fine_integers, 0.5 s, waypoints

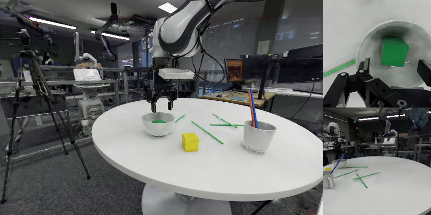R 613 275 114, 1 0 -100, 3 100 0, 77. Camera 169 570 271, 81 -53 -26, -55 -84 1
61268,27502,11365,523,31322,64,7682

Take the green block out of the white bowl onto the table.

61592,28739,4978,2262,31366,-6,7651
